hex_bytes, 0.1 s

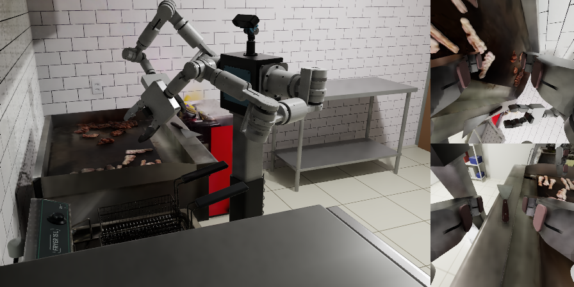R -218 578 2087, 48 53 -70, -83 1 -56, 101. L -360 561 1732, -60 67 44, -54 -74 39, 102. Base. Camera 1069, 0 34 94, 100 0 0

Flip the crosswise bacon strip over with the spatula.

8008008008008008000008008008008008008000008357E1806
